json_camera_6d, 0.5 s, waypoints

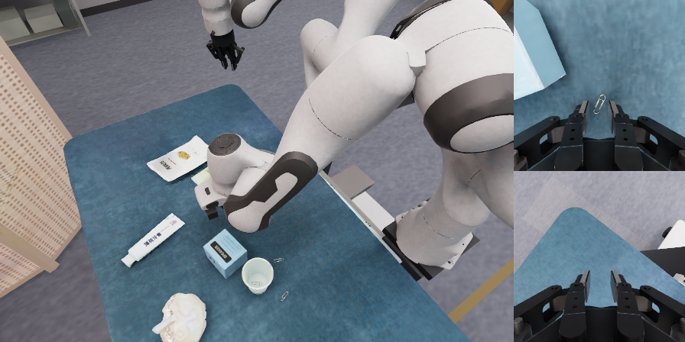R -98 -379 1032, 9 43 90, 93 29 -23, 26. L -64 144 861, 1 61 79, -40 -72 56, 24. Camera 795, 0 -61 -79
{"right": {"position": [-0.098, -0.379, 1.032], "rotation": [0.362, -0.854, 0.372, 0.928, 0.292, -0.233], "gripper": 0.026}, "left": {"position": [-0.064, 0.144, 0.861], "rotation": [-0.916, 0.321, -0.239, -0.400, -0.722, 0.564], "gripper": 0.024}}

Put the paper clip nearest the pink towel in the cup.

{"right": {"position": [-0.098, -0.379, 1.032], "rotation": [0.369, -0.850, 0.377, 0.925, 0.296, -0.237], "gripper": 0.026}, "left": {"position": [-0.066, 0.150, 0.868], "rotation": [-0.919, 0.315, -0.237, -0.394, -0.727, 0.562], "gripper": 0.024}}
